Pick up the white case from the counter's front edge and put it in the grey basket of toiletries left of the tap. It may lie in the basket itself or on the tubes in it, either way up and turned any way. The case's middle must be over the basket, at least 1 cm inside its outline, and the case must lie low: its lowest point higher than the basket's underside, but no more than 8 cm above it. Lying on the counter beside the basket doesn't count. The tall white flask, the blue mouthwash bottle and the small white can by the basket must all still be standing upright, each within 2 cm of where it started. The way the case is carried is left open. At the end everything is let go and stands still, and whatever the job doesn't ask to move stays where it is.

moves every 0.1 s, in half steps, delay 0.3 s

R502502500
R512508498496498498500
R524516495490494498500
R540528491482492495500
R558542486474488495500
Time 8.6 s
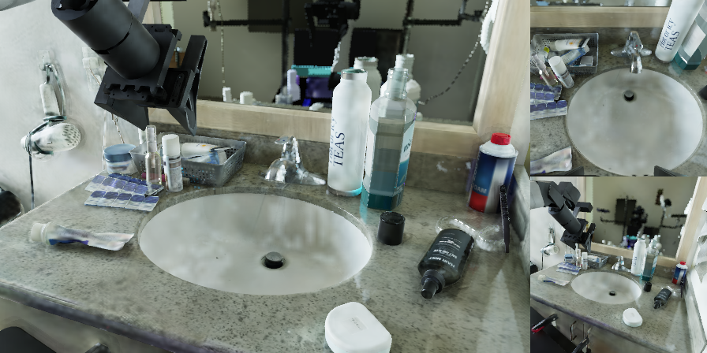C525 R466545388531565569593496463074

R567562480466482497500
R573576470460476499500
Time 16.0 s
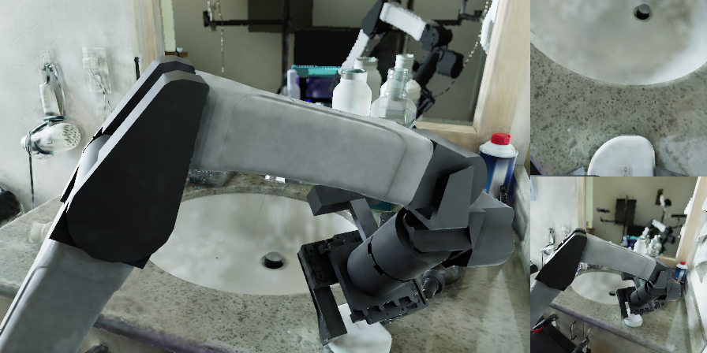C525 R523599350477580555592500539074

R500502500500500500476
R500502500500500500485
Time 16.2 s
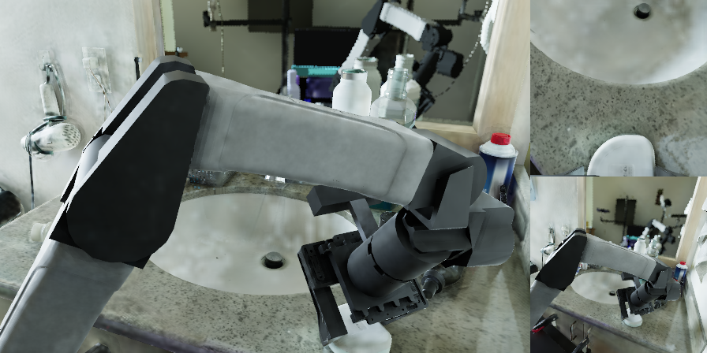C525 R523599350477580555592500539074

R500502500500500500486
R500502500500500500486
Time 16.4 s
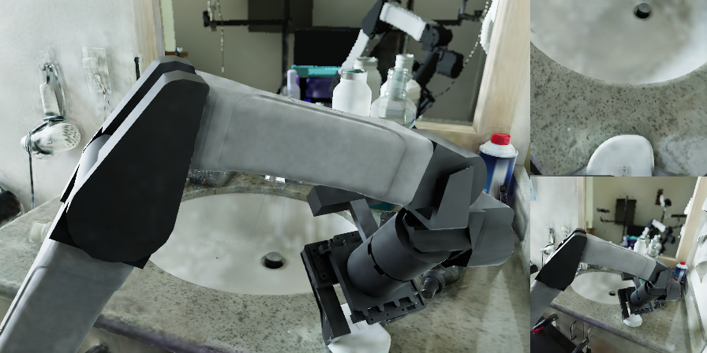C525 R523599350477580555592500539065

R500502500500500500486
hold
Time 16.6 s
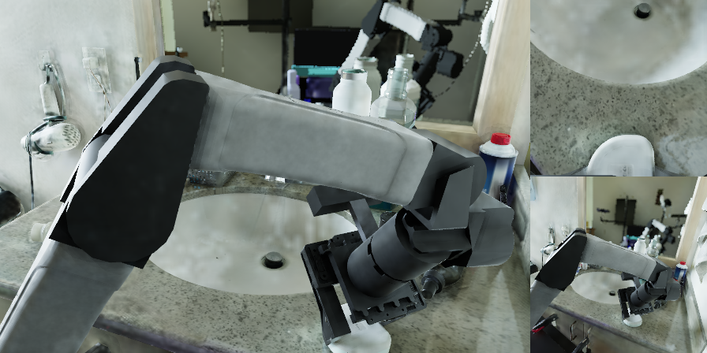C525 R523599350477580555592500539065

hold
R498472506500508502490
R496444510500514502490
R491422524500524500490
R489402536502532496490
R478400551502538496490
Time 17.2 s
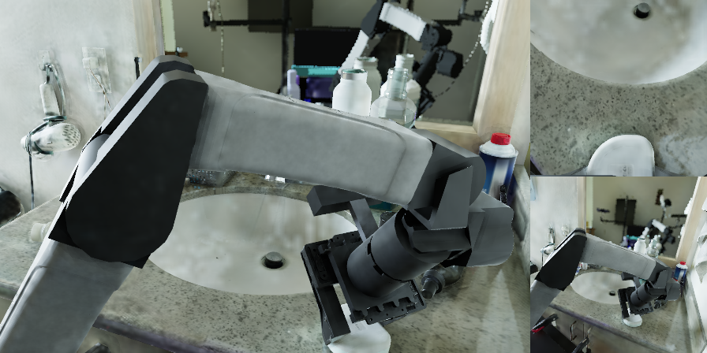C525 R523599351477580555593502536065

R472408561502540498490
R484442546502532500490
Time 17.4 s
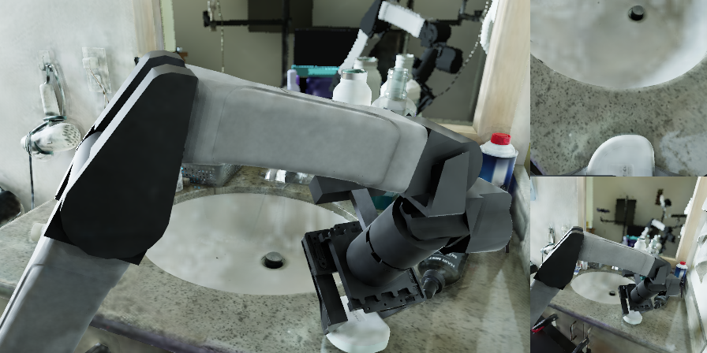C525 R521593353481581556595502530065

R493476524500522504490
R504498504498514506490
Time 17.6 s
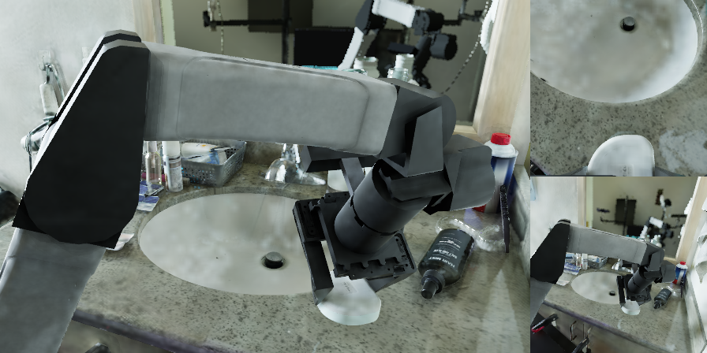C525 R519585358487581558597499523065

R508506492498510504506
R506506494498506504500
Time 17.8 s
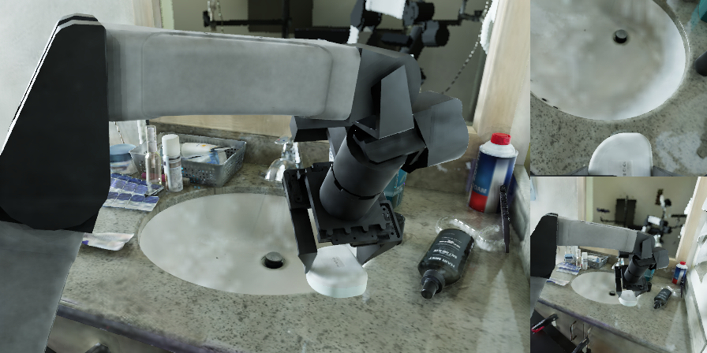C525 R517581362491580559598498518044

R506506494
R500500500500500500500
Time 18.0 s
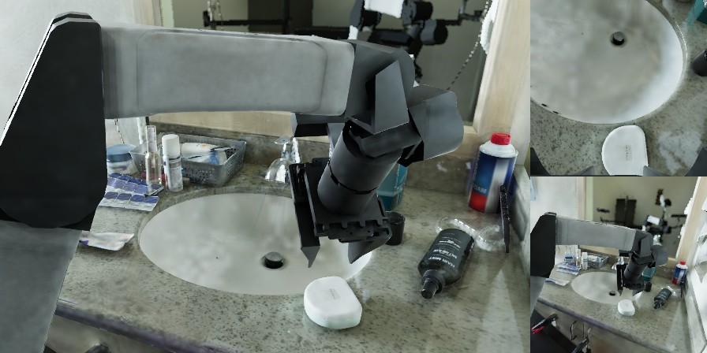C525 R517581362491581559599499516051

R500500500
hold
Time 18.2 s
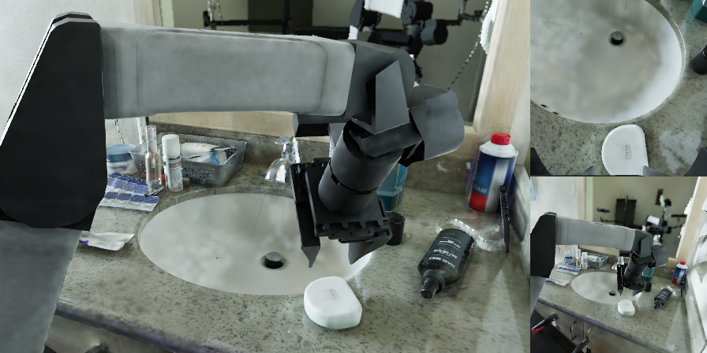C525 R517581362492581558599500514050

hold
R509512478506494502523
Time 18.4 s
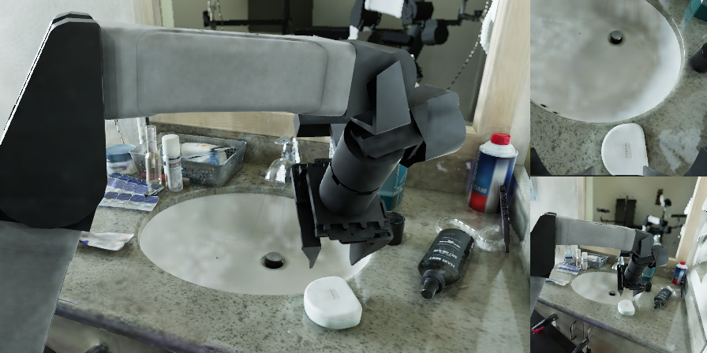C525 R518581361492581558599500514050

R515524460512492502523
R518532449516490505513
R507530464514490506500
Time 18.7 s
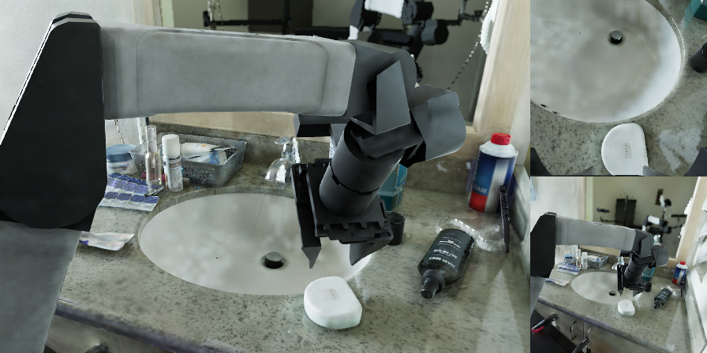C525 R518581361492581559599499514061

R501528484514486506500
R496528494514484506500
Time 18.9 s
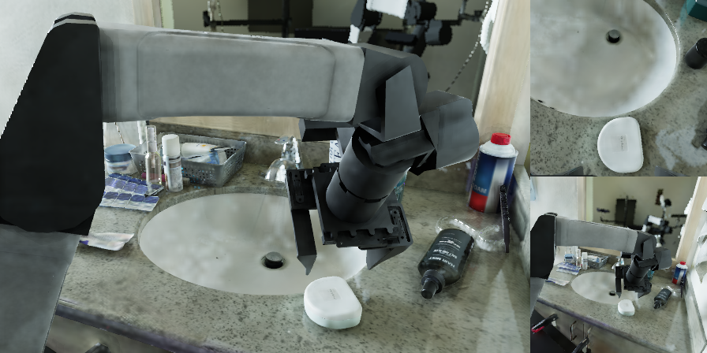C525 R521582355493579561599499513074

R494530496514484506500
R496530490512488508500
